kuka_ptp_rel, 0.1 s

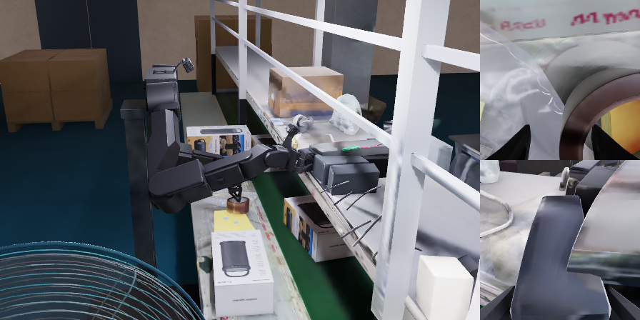R joints -3 53 -17 -95 -63 27 37, 455 -432 491, 89 38 -25, 39 -92 -1, 68. L joints -3 -12 -2 79 11 -5 -60, 328 275 45, 26 -1 -96, -7 -100 -1, 48. Camera 50 -1820 1011, 13 93 -34, 99 -14 0

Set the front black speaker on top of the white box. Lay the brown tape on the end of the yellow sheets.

R: PTP_REL {A1 0.14, A2 0.06, A3 -0.14, A4 0.04, A5 -0.12, A6 0.20, A7 -0.07}
R: GRIP(64.7)
L: PTP_REL {A1 0.08, A2 0.09, A3 0.03, A4 -0.10, A5 -0.11, A6 -0.04, A7 -0.04}
L: GRIP(44.8)
